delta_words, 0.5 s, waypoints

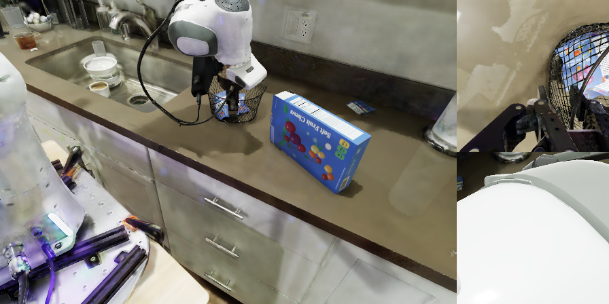R 29 466 705, 4 95 32, -2 -32 95, 31. Camera 540, 2 67 74, 100 -3 0

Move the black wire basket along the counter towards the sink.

R left 1 up 7 away 2 tipaway 1 close 1
